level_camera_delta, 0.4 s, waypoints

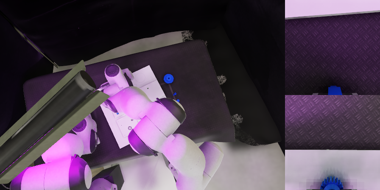R -142 1227 323, 0 100 0, 90 0 45, 15. L -284 1227 67, 0 100 0, 37 0 -93, 12. Camera 1257, 0 98 21, 100 0 0

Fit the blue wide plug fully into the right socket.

R500500500500500500510 L500502499499500500488
